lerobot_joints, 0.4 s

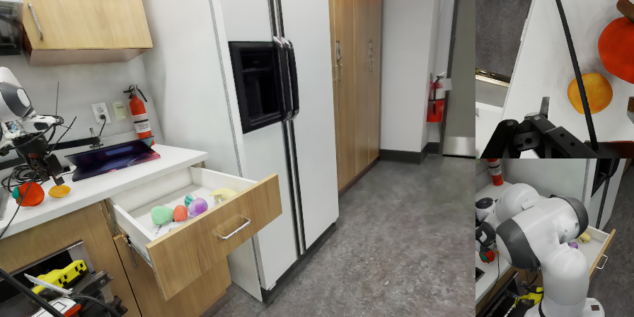R joints 42 6 27 -136 -10 150 56, 204 503 259, 10 13 -99, -34 93 9, 80. Camera 185 -437 458, 62 73 -29, 72 -68 -15
{"j1.pos": 41.6, "j2.pos": 5.7, "j3.pos": 26.5, "j4.pos": -136.1, "j5.pos": -10.0, "j6.pos": 149.6, "j7.pos": 56.3, "grip.pos": 91}

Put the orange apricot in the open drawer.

{"j1.pos": 42.3, "j2.pos": 13.9, "j3.pos": 24.9, "j4.pos": -133.9, "j5.pos": -16.0, "j6.pos": 154.7, "j7.pos": 60.5, "grip.pos": 45}
